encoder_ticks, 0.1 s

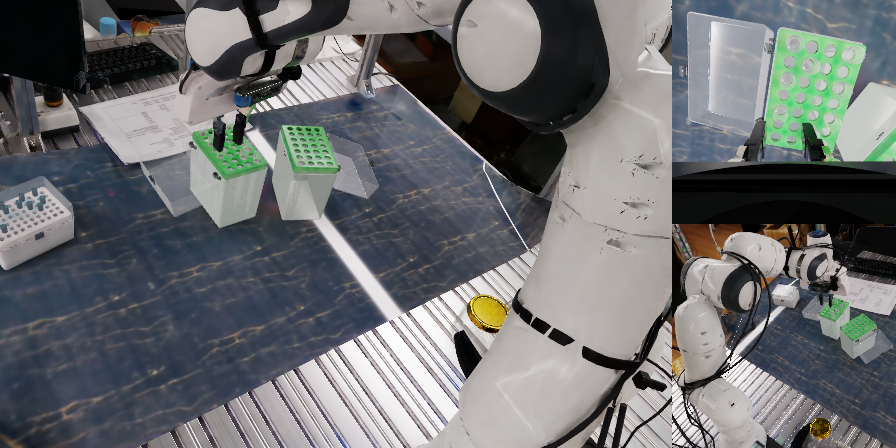R joints 3 17 2 -113 0 131 36, 605 48 176, 0 2 -100, 23 -97 -2, 30. Camera -51 442 774, 49 -53 -69, -55 -80 23
2080,2245,2068,758,2045,3537,2459,30

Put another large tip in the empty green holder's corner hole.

2093,2262,2064,776,2029,3534,2490,31
